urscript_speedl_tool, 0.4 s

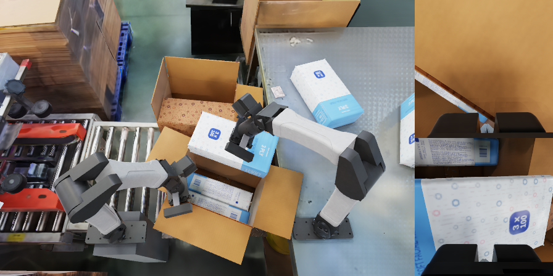R 117 778 468, -31 92 22, -87 -37 33, 0. L -94 928 292, 19 98 -6, -96 18 -19, 0. Camera 1212, 0 88 48, 100 0 0

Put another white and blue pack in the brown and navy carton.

speedl(in_tool([0.027, -0.058, 0.038, 0.21, 0.07, 0.08]), a=5) # right
rq_move(255) # right
speedl(in_tool([0.003, 0.029, 0.018, -0.11, -0.02, 0.02]), a=5) # left
rq_move(255) # left
